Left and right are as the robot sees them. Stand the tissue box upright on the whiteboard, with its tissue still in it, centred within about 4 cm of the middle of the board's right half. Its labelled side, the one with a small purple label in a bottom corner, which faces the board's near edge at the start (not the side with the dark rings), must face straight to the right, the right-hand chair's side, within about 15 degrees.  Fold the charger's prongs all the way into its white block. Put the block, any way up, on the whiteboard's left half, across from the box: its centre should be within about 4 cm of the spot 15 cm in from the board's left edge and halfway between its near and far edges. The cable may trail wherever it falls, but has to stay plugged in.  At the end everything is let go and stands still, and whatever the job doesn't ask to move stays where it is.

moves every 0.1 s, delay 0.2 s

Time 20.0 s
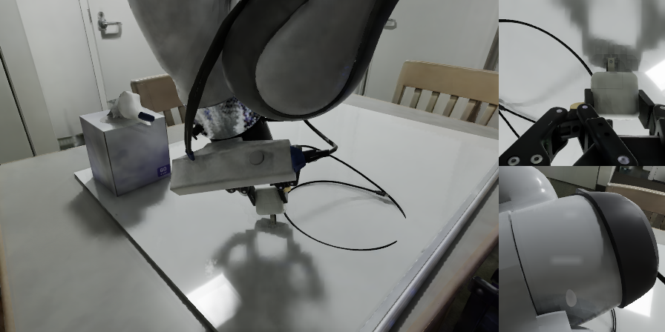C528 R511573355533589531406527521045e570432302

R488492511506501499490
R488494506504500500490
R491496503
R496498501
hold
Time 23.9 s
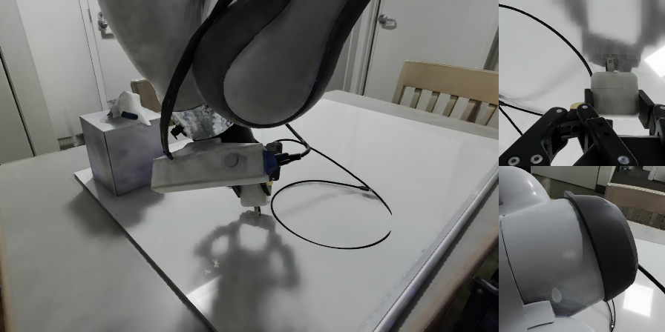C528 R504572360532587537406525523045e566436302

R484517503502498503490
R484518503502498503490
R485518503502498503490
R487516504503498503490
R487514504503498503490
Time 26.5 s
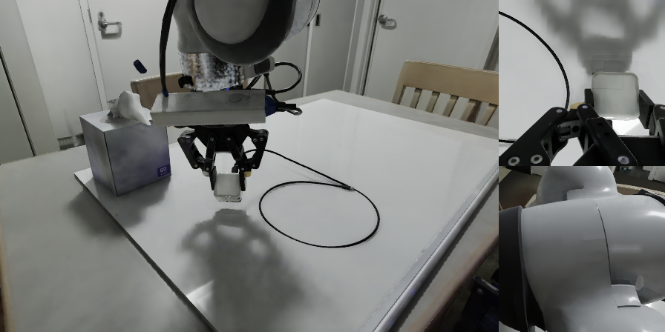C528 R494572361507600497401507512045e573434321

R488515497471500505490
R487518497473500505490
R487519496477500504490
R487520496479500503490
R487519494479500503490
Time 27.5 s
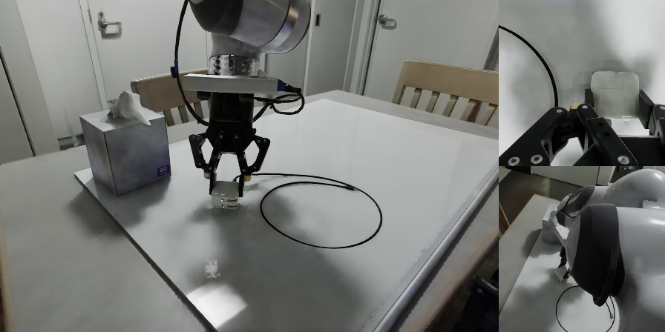C528 R492576362495587451400500509045e575444341

R492506493495501500490
R493506493495501499490
R495507496496500499490
R497507499
R498505500
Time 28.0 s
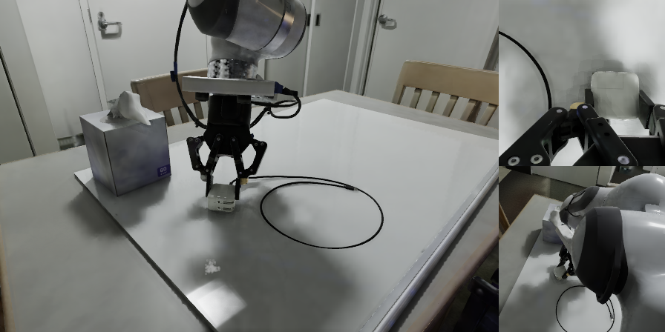C528 R490577360495585447400500510045e574447343

R499502501
hold
R502501501
R502501501
R502501501
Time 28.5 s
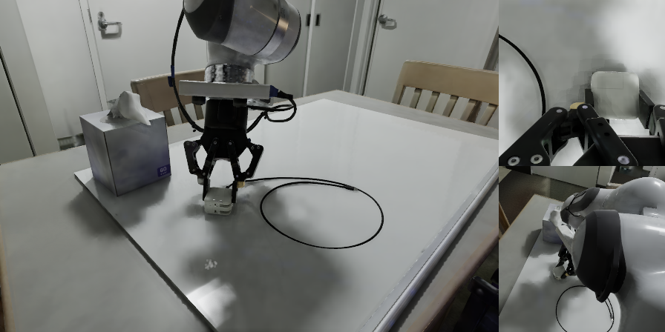C528 R489578360495584446400500510045e573450344

R502501501
R502501501
R502501501
R502501501
R502501501
R502501501
R502501501501500500526
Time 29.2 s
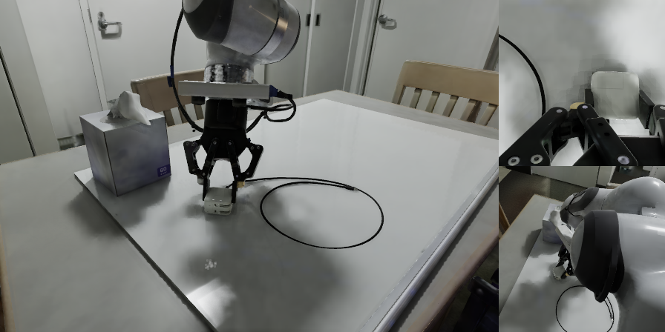C528 R489578360495584446400501509045e573450344

R502501501501500500526
R502501501501500500526
R502500500501501500520
R501499498500501501512
R500499498
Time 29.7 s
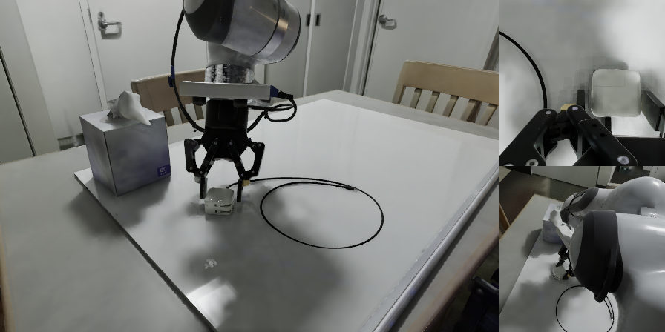C528 R490579361496584446400501509069e573450344

R500499498
R499498498
R499497498
R499496498
R500496498
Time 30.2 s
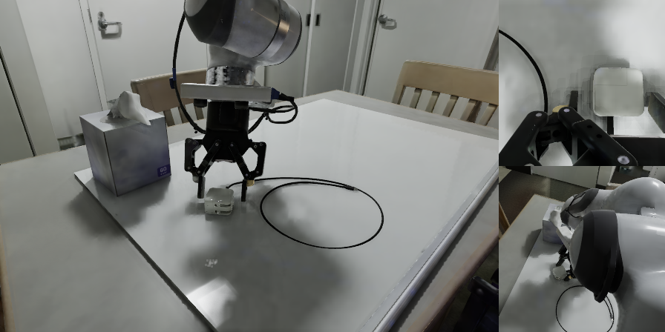C528 R490579361495584447401501510071e573449344

R500497499
R501498500
R502486508
R502475516
R500468515501495500490
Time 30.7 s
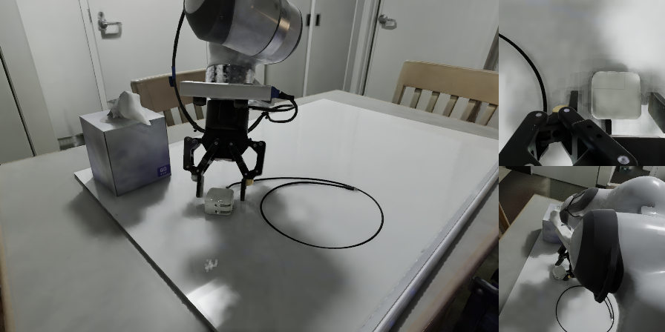C528 R490578361494585447401500510071e574448343

R499466510502490499490
R495471498504482499489
R490478490506476499500
R487484484507472499500
R485487482508471499500
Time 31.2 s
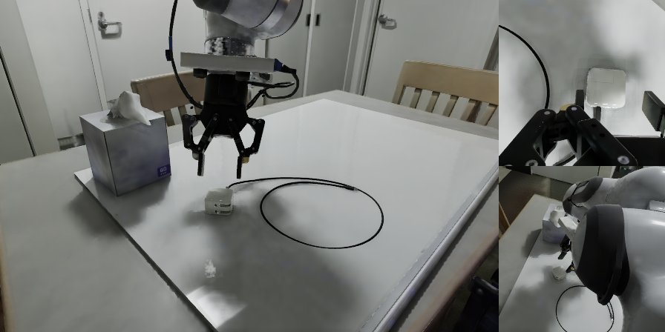C528 R489567363497586449400496499059e575445341

R484488484509471498500
R485487487509471498500
R485486489509471499500
R484486491509471499500
R484486493509471499500
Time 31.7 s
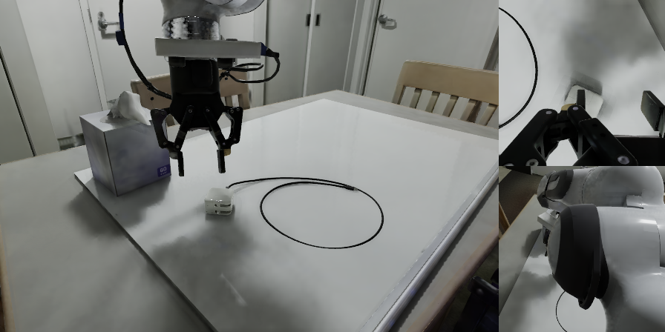C528 R482562354511591460407496464059e571444335

R483485494509471499500
R482485495509471499500
R481486496510471498500
R480487498510471498500
R479488499510471498500
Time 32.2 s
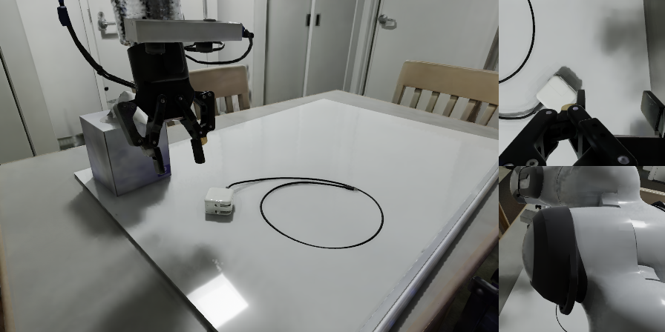C528 R476556349520595475425498434059e567444329

R477490501510472499500
R476491503510472499500
R475492505510472499500
R474492506510472499500
R473492508510472499500
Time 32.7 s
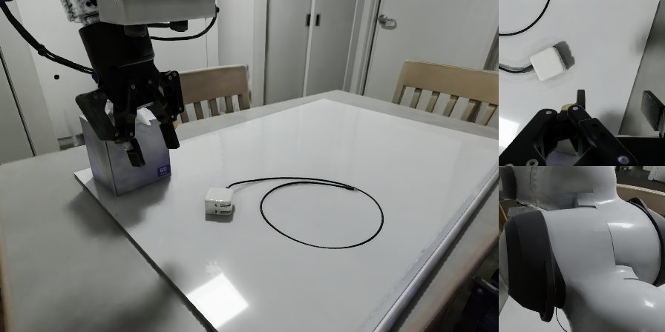C528 R469550345523597493453505412059e564444323

R472493510510473499500
R472493512511473499500
R471493513511473499500
R469494515511473499500
R467495516511473500500
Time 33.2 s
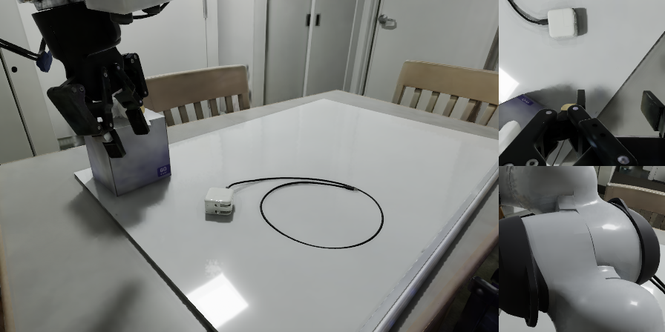C528 R461545346520597511487514402059e562446319

R464496519511472501500
R463497521510472502500
R462498524510472502500
R462499526511473502500
R460500529511473502500
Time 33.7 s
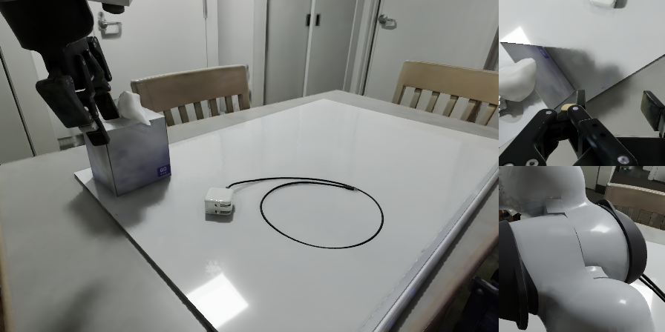C528 R451541351511596528524524406059e560448317

R459501530511473502500
R460502532511474502500
R463503533510476502500
R468503532509480502500
R472504530507484501500
